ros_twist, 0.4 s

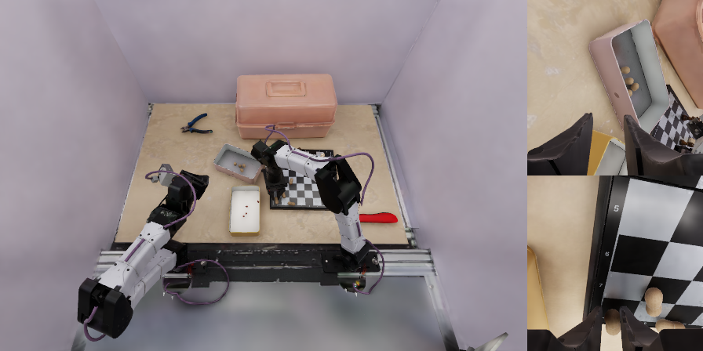R 251 -44 34, -3 -2 -100, 17 -99 2, 14. L 271 227 132, 87 1 -49, 41 -55 72, 27. Camera -161 12 962, 48 -1 -88, -1 -100 1

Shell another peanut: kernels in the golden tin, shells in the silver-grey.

right_twist: {linear: {x: 0.012, y: 0.032, z: 0.149}, angular: {x: 0.38, y: -0.07, z: -0.42}}
right_gripper: {position: 0.011}
left_twist: {linear: {x: -0.086, y: -0.232, z: -0.005}, angular: {x: -0.67, y: -0.32, z: -0.07}}
left_gripper: {position: 0.048}
